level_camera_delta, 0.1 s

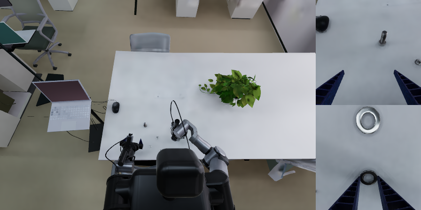R 183 1244 304, -2 100 4, 91 0 42, 36. L -173 1150 283, 11 60 80, 99 2 -15, 103. Camera 1256, 1 89 45, 100 -1 0

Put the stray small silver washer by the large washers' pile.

R499499499500500500495
